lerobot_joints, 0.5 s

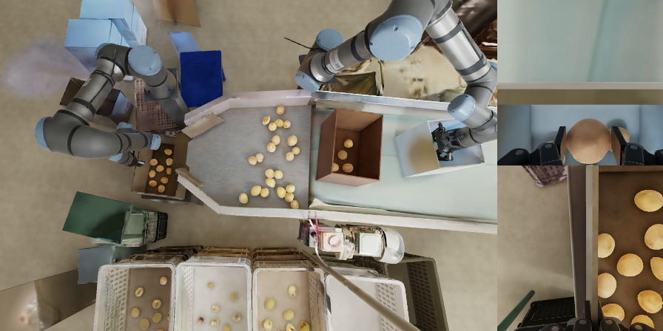R joints -110 -161 -129 20 89 -186, 304 -638 174, 0 -1 -100, 23 97 -1, 6. L joints -37 -115 -92 -72 84 143, 480 755 600, -1 -19 -98, -100 0 1, 48. Camera 687 -26 1725, -19 2 -98, 11 99 -1
{"right_j1.pos": -109.6, "right_j2.pos": -160.9, "right_j3.pos": -128.5, "right_j4.pos": 19.6, "right_j5.pos": 89.4, "right_j6.pos": -186.3, "right_grip.pos": 6, "left_j1.pos": -37.0, "left_j2.pos": -114.8, "left_j3.pos": -92.0, "left_j4.pos": -72.2, "left_j5.pos": 84.0, "left_j6.pos": 143.0, "left_grip.pos": 55}

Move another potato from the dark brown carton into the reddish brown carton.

{"right_j1.pos": -115.9, "right_j2.pos": -159.2, "right_j3.pos": -126.5, "right_j4.pos": 15.9, "right_j5.pos": 89.4, "right_j6.pos": -192.7, "right_grip.pos": 5, "left_j1.pos": -37.1, "left_j2.pos": -111.5, "left_j3.pos": -86.7, "left_j4.pos": -80.8, "left_j5.pos": 84.0, "left_j6.pos": 142.9, "left_grip.pos": 68}
